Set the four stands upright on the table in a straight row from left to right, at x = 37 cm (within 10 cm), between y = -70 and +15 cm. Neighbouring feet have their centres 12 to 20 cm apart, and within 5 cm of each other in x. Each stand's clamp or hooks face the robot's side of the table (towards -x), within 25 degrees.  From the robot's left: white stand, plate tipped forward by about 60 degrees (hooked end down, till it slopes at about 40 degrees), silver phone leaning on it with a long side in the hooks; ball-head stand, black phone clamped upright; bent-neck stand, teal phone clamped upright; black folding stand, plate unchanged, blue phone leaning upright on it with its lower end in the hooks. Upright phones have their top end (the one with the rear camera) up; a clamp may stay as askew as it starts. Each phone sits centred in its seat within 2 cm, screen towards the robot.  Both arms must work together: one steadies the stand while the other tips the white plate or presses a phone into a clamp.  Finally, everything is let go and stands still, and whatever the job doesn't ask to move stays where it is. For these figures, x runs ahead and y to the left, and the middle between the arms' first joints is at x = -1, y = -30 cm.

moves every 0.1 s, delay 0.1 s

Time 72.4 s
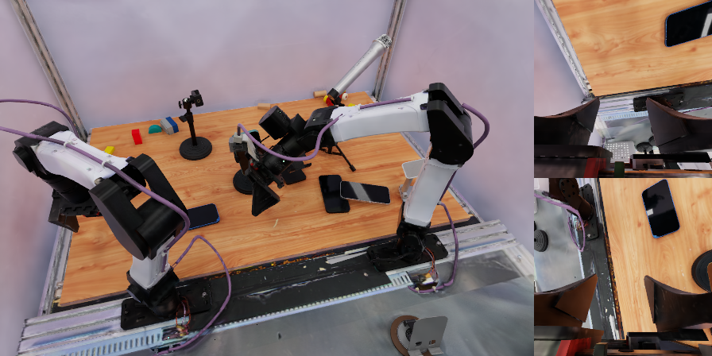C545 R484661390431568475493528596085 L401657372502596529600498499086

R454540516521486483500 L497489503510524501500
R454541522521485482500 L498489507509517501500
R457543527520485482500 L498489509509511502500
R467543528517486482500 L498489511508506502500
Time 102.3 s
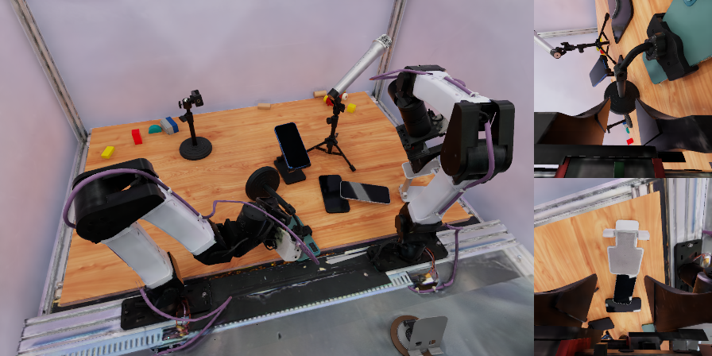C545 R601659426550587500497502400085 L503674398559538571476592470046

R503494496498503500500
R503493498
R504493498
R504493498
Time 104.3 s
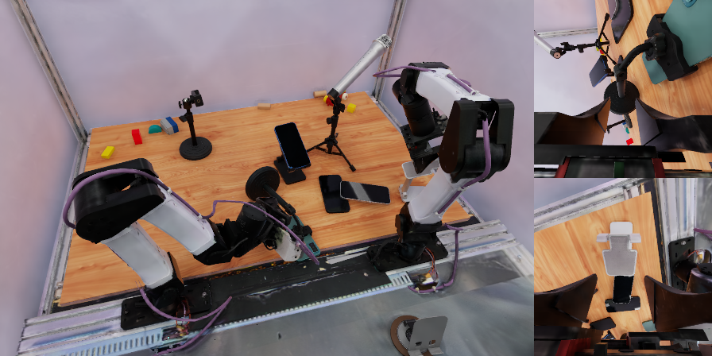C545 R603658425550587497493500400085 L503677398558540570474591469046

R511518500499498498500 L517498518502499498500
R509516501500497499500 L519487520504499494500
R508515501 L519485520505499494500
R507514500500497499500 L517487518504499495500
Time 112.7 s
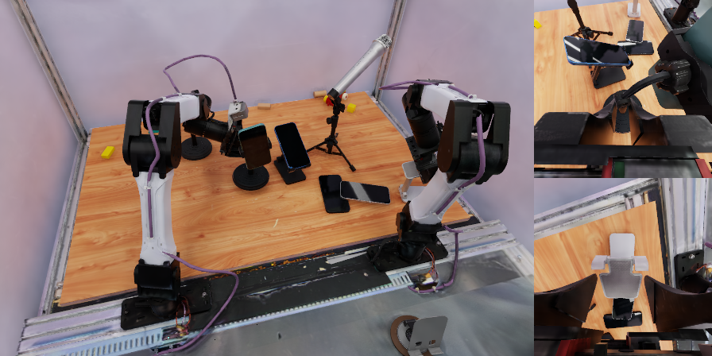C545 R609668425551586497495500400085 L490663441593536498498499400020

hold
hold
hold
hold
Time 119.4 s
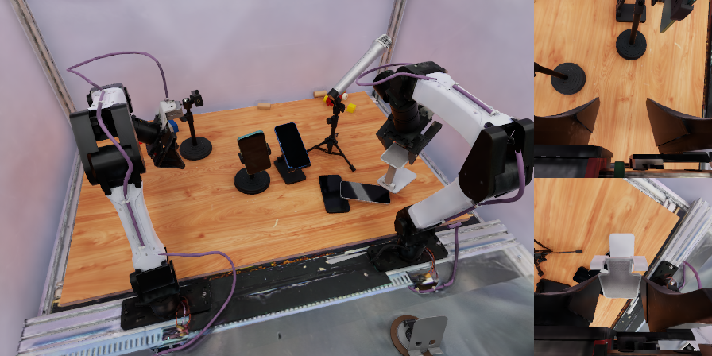C545 R586650423540586532569495428066 L440658433576559527536497407085

R462489503503471504490 L498499491498499502500
R461490503504471504490 L498499493
R459490502504471505490 L499499496
R458490501504471505490 L499500498
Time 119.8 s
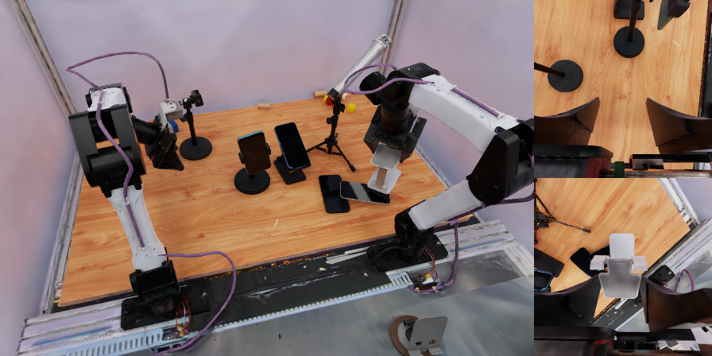C545 R578649422531587539585494447066 L439657431575561526536496407085

R457491500503471505490
R456491499503471505490
R455491498503471506490
R453491497503470506490
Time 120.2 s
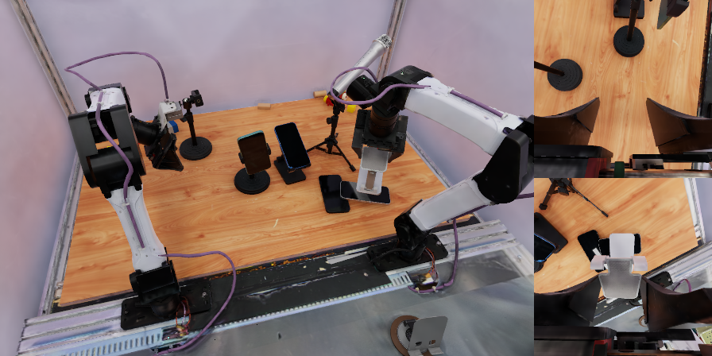C545 R568649419518587546596494473066 L439657430575561526536496407085

R451491495503470506490
R449492494502470506490
R447492493502471507490
R446492492502471507490
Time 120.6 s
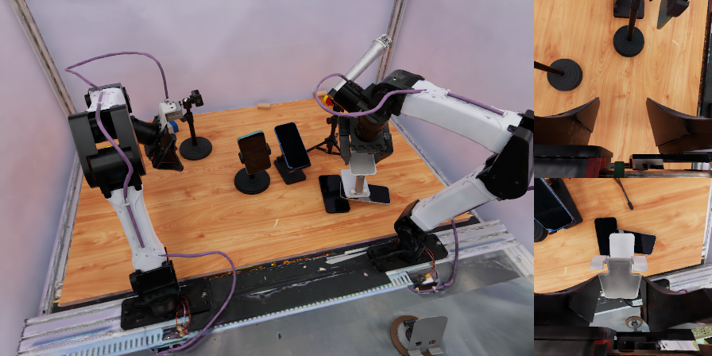C545 R556650416503588548600494505066 L439657430575561526536496407085

R444490491502470508490
R442489489502470508490
R440488488502470509490
R438487486502470510490
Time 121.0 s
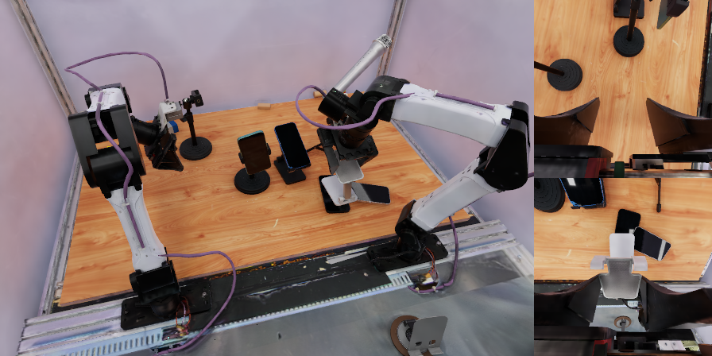C545 R546651412492589546595493530066 L439657430575561526536496407085

R436486484502470510490
R435485483502470510490
R433484481501470510490
R432484479501469511490
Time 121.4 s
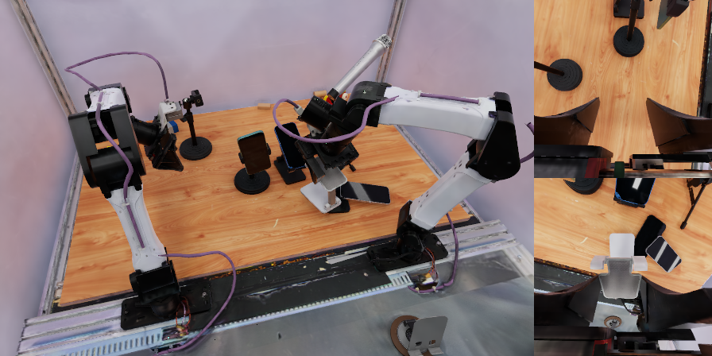C545 R531652406479589540581493558066 L439657430575561526536496407085

R431483478500469511490
R430483477500469511490
R427482478500469511490
R426482477500468511490
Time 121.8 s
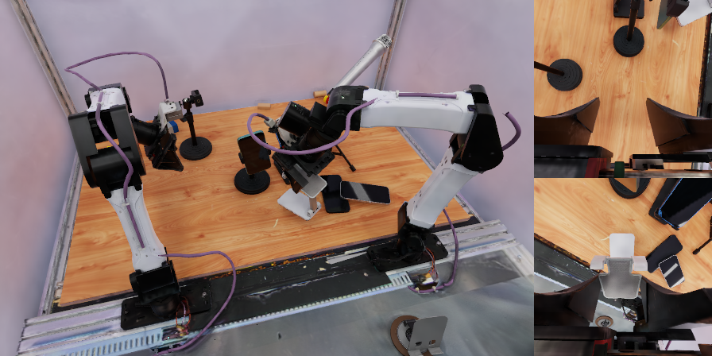C545 R518653400470590533565494576066 L439657430575561526536496407085

R425483478499468511490
R424483479499468511490
R423484480499467511490
R423485481498467511490
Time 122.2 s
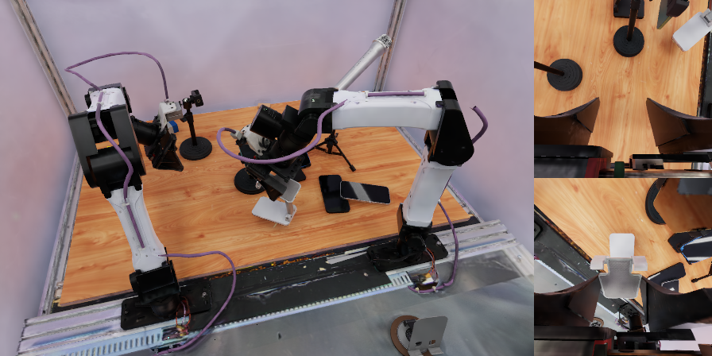C545 R501653396463590522542495591066 L439657430575561526536496407085

R423487482498466510490
R424488483498466510490
R427490484498465510490
R432493485497465509490
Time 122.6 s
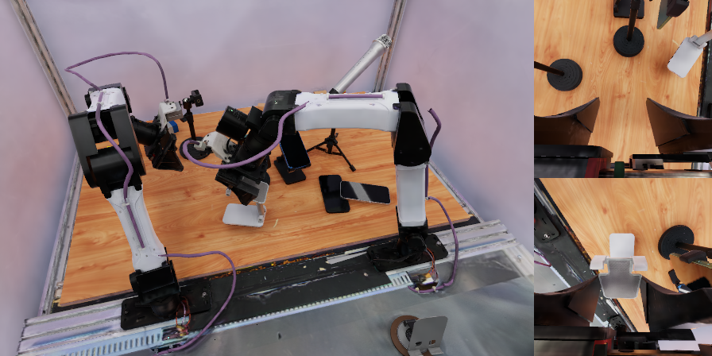C545 R479656395457590509512496599066 L439657430575561526536496407085

R439496488497465508490
R443499491496466508490
R456504495496471508490
R466506496496475507490
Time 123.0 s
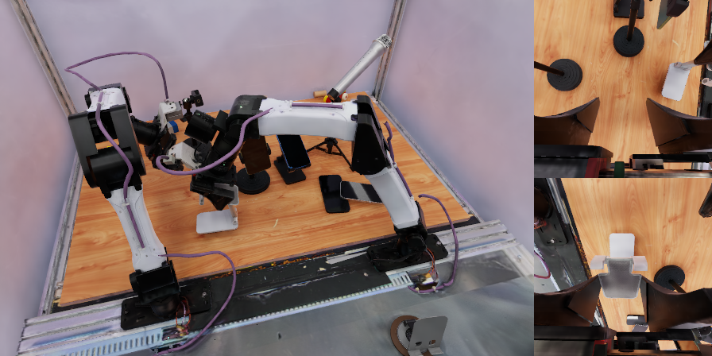C545 R463661393456590495483498599066 L439657430575561526536496407085

R479508498496483507490
R482506498496489508490
R483502496496493510490
R483500495496494510490
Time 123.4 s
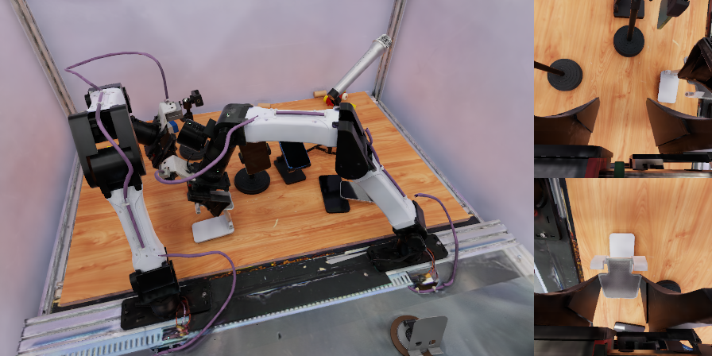C545 R461667394458590489473499596066 L439657430575561527536496407085

R485501495497495509490
R488503495497496507490
R490501496498497506490
R492500496498497505490
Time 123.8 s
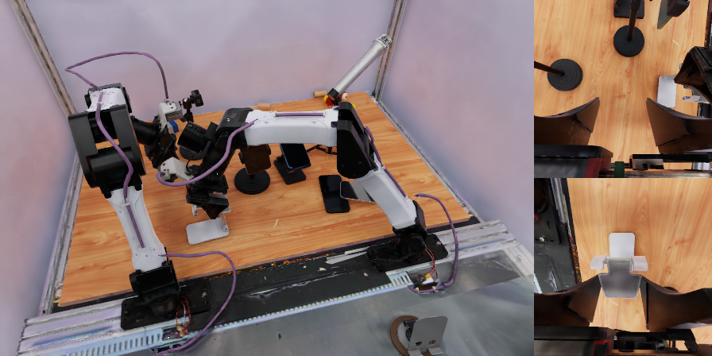C545 R460669394455588488471499596066 L439657430575561527536496407085

R492500496498497505490
R492500496498497505490
R492500497498497504490
R491500496498497504490
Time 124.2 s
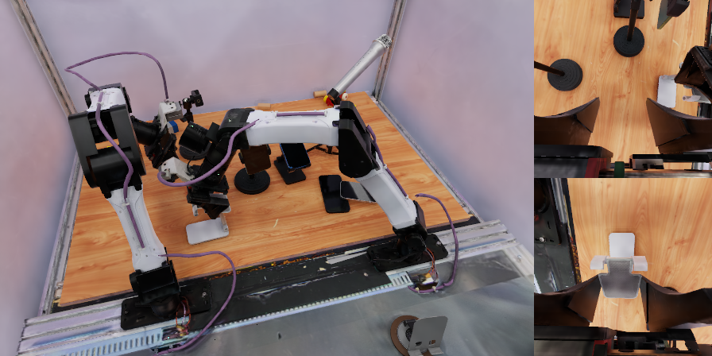C545 R460668394454588488471499596066 L439657430575561527536496407085

R492500496498497504490
R492500497498498504490
R493500497498498503490
R495500498
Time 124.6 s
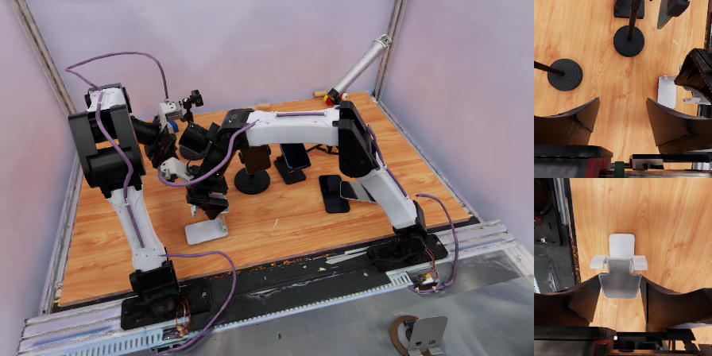C545 R459669393453587486470499595066 L439657430575561527536496407085

R497500499
R498500499
R498500499
R498500499
R498500499
R498500499
R498500499
R498499499
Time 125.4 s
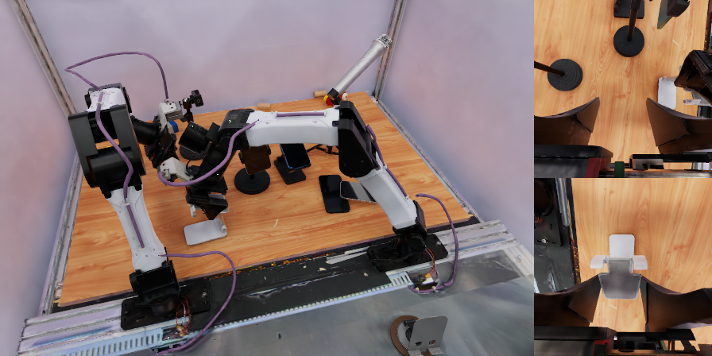C545 R458669393452587485469499595066 L439657430575561527536496407085

R498499499
hold
hold
hold
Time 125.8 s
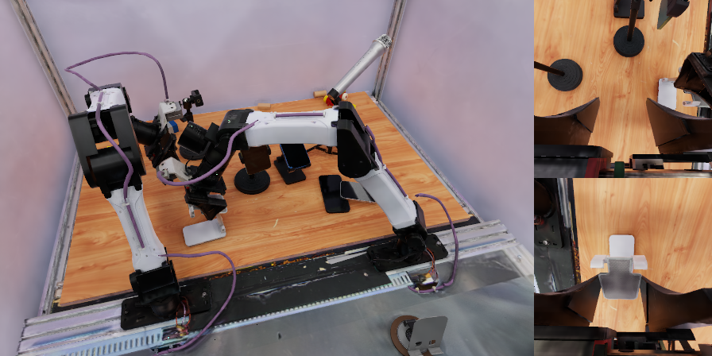C545 R458669393452586484469499595066 L439657430575561527536496407085

hold
R501500500500501500521
R501500501500501500521
R501500501500501500520
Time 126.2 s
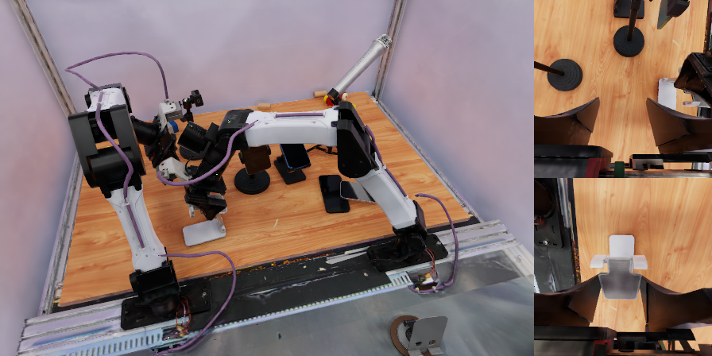C545 R457669393451586484469499595083 L439657430575561526536496407085

R502499500
R508489502
R513480504
R519471505
R525462505
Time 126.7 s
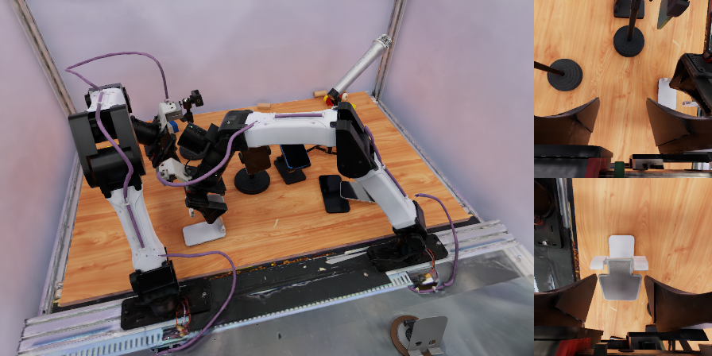C545 R458669393452586484469500595085 L439657430575561526536496407085

R535462497501499503500
R542464488501498507500
R548478482500497512500 L504494487498500505500
R540487483499497518500 L508488474496501510500
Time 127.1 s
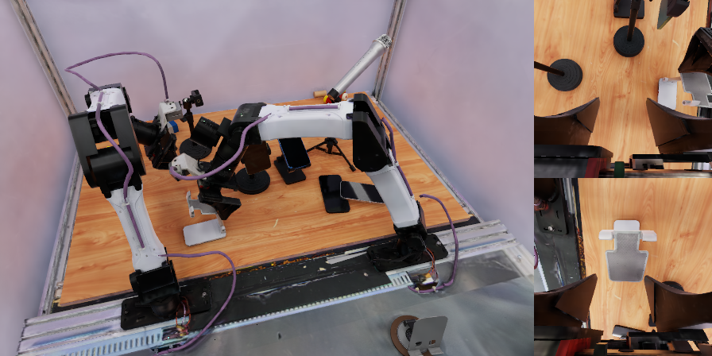C545 R469665392454587484470501595085 L439657430575561526536495407085

R530498488497497525500 L514481455494502518500
R519504493496498530500 L516472440494503526500
R506507499494499533500 L518476429493504530500
R496505506493500536500 L514487424491503531500
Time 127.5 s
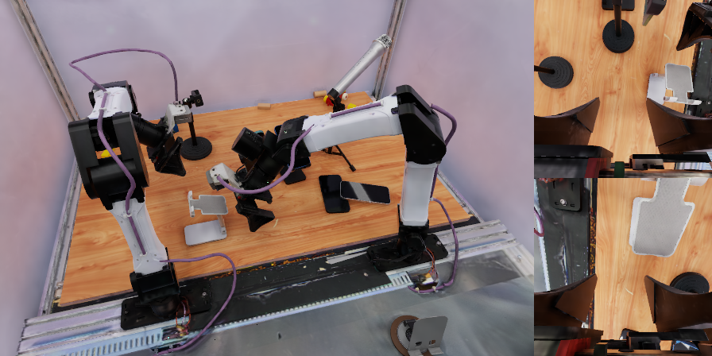C545 R486673386442578479468501595085 L445651417565572522533499406085

R485502510493500537500 L507502427489501530500
R481500509493499538500 L501511434488500528500
R478495508493499538461 L496514448491499525500
R478492507493498537461 L493514460493498521500
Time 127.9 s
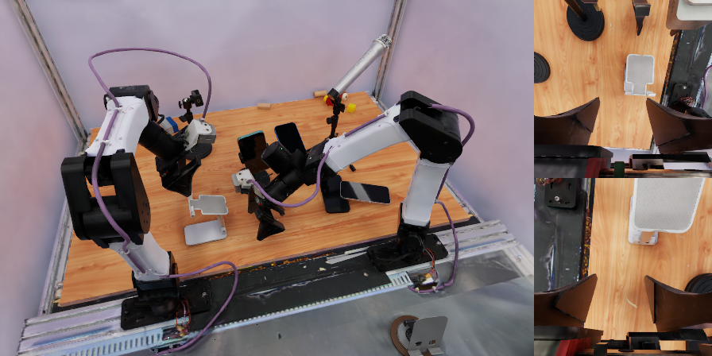C545 R488681389425562476470501596080 L451651399551585514528499404085

R478492509493498535472 L490509476496497516500
R480493511493498533500 L489504488498497512500
R478488515493498532500 L489501495500497509500
R476483518494498532500 L491500496500499507500
